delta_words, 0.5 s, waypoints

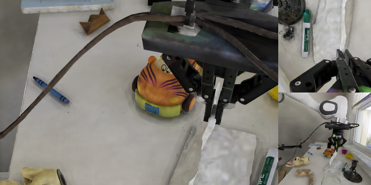R 88 367 365, 0 100 1, -95 0 30, 9. Camera 470, 0 68 73, 100 0 0

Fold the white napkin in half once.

R right 25 down 26 near 7 tipaway 4 tipleft 15 open 40
